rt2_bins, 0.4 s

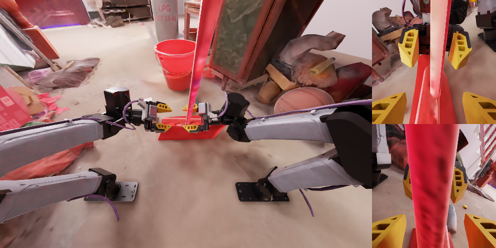R 221 9 218, 0 100 -1, 88 0 48, 60. L 223 76 214, 9 -98 -17, -91 -1 -41, 57. Camera -77 9 549, 63 -1 -78, 0 -100 1

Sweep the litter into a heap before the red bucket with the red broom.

0 129 105 132 129 129 127 63 128 128 128 128 128 128 101
